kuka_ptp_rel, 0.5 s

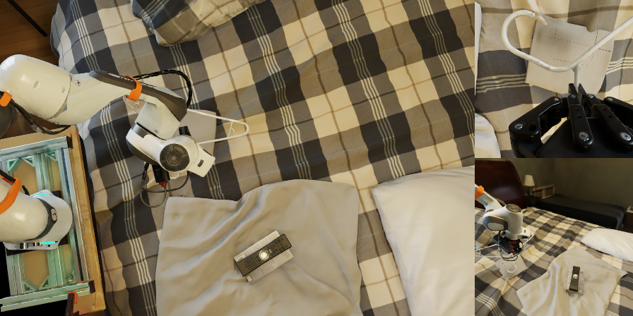R joints -102 -36 118 -137 77 135 -45, 471 139 164, 4 26 -97, -1 97 26, 7. Camera 565 -127 1487, 3 15 -99, 98 -20 0

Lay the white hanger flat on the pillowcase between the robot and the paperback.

PTP_REL {A1 -5.24, A2 -1.84, A3 -2.48, A4 -1.84, A5 -1.28, A6 -2.96, A7 5.75}
GRIP(0.0)
